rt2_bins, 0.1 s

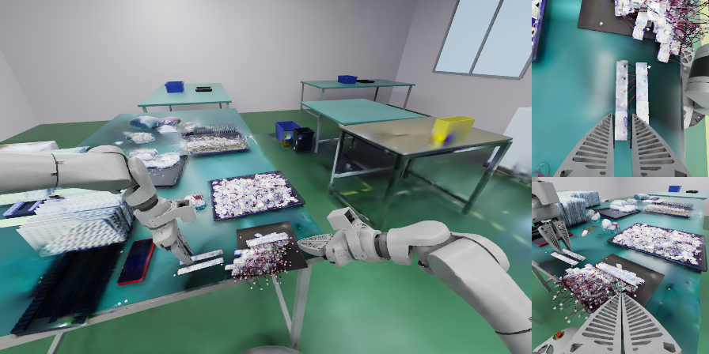R 355 -86 87, 54 61 -58, 75 -66 0, 0. L 362 278 19, 8 -24 -97, -95 -32 0, 28. Base. Camera -115 26 598, 87 0 -50, 0 -100 0

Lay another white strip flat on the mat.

0 128 128 128 128 128 128 255 127 127 136 128 129 128 196 128 128 128
